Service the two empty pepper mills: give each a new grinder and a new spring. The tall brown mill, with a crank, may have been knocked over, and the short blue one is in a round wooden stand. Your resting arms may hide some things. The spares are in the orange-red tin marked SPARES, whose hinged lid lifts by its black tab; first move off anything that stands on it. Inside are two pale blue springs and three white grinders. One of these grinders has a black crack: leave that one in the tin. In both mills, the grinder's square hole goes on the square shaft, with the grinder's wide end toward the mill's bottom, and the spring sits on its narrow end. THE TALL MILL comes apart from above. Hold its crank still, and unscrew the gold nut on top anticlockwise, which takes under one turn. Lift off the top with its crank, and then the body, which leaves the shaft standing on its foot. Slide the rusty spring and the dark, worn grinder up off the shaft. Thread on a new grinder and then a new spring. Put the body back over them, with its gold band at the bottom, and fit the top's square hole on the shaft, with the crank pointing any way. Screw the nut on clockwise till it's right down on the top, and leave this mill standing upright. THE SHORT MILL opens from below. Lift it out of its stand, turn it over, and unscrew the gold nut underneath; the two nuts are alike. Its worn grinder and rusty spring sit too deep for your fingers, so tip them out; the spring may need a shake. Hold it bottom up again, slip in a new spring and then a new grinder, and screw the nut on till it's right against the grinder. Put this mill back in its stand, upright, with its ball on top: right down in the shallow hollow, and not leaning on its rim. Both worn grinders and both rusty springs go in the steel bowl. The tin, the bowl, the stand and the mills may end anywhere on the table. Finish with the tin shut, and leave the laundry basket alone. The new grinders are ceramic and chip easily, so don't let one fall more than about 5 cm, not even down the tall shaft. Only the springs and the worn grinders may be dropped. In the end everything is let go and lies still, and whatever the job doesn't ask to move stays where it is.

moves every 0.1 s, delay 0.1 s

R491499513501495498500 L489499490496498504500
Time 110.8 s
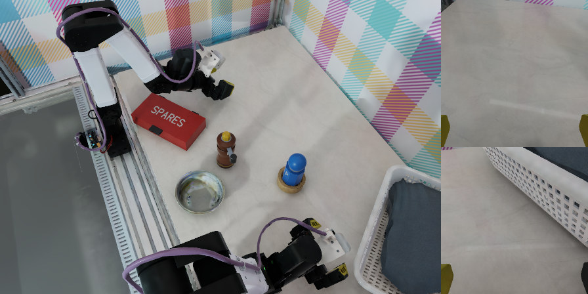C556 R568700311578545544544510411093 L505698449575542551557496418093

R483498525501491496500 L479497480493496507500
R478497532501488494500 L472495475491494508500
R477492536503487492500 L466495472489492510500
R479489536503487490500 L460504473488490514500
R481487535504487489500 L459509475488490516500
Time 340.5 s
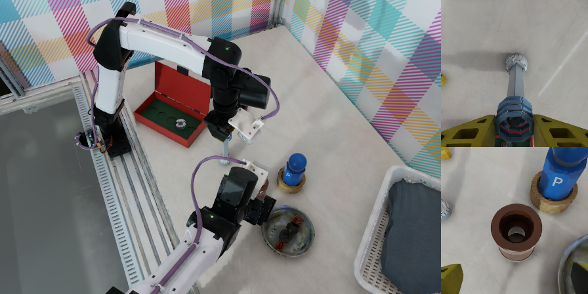C556 R521688342536567565587500451078 L506684380503600500442501418025

L500508500
L500508500501500503500
L500506500
L500505500
hold
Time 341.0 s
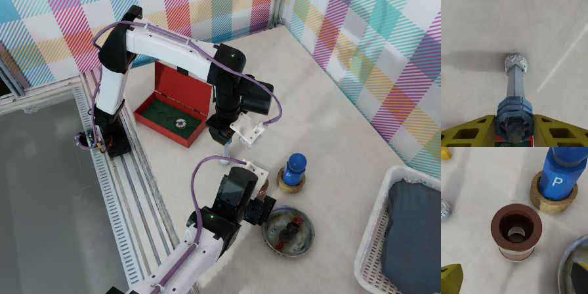C556 R521688342536567565587500451078 L506687380500600500442500418025

L499498500
L500497500
L500497500
L499498500
L499498500
L499498500
L499498500
L499498500
L499498500
L499498501
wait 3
R503507506 L499499501500500500522
R507514512 L499499501500500500522
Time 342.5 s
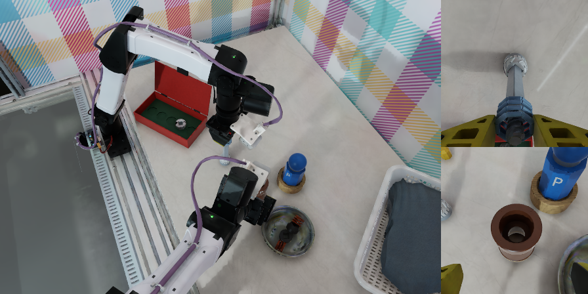C556 R521688342536567565587500451078 L506687379499600501442500419029

R508518515 L500499501500500499514
R508518514
R507512513 L500485501
R507510513 L500472501
R507510512 L511466509498501497527
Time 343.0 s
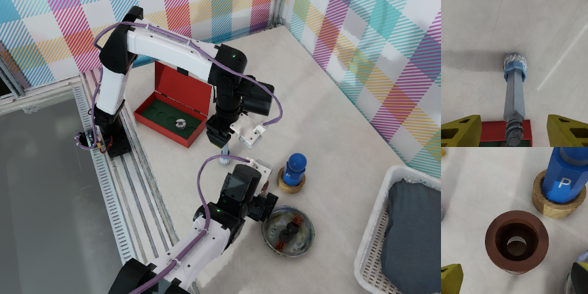C556 R524694347536567565587500451078 L506683379501600500442501419047

R507510511 L518471518497502496527
R506508510 L518484522497503498514
R506506511 L518497533498501500500
R506506511 L518505536497501501500
R506506511 L518507536496502500500
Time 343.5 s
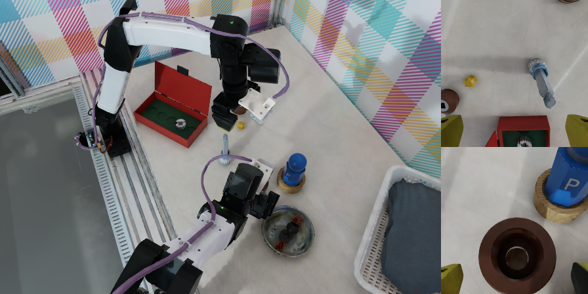C556 R525698349536567565587500451078 L514672387510599498442505419073

R505504509 L517509537496502500500
R504501507 L516510537495502501500
R503500505 L516512535495501501500
R503501504 L513517536495501502500
R502502504 L509521537495501503500
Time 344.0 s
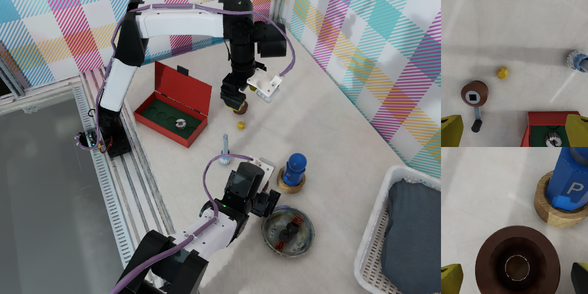C556 R526698351536567565587500451078 L519674406510599497444504417073

R502502504 L508522535494501502500
R501502503 L506527534494502500500
L505531533495502498500
L503535531495503497500
L503532525495503494500
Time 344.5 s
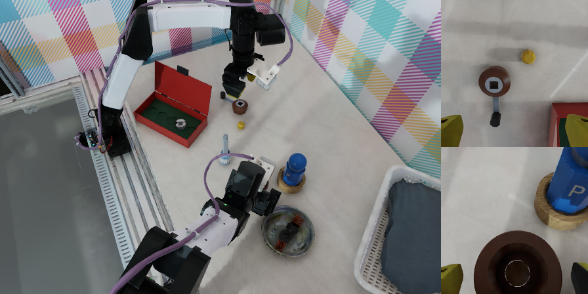C556 R527699351536567565587500451078 L518681420506600495446500416073

L504527520496503492500
L505522516496503490500
L506513513497503488500
L508505511498503488500
L508503508498502489500
